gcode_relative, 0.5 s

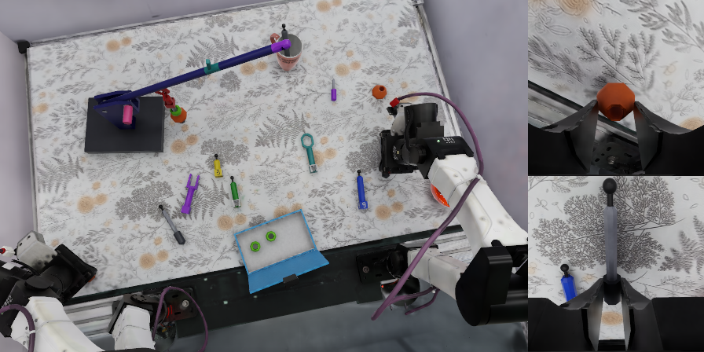R 242 -322 43, 27 1 -96, -12 -99 -5, 17. L 113 448 42, 27 16 -95, 57 -82 3, 37. Camera 116 9 883, 18 -3 -98, -18 -98 0

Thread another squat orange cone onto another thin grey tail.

T1 G91 G1 X11.1 Y120.7 Z45.3 A7.4 B-29.6 C19.8 S0.0
T2 G91 G1 X39.7 Y-98.3 Z61.7 A0.1 B-5.7 C-19.3 S0.0
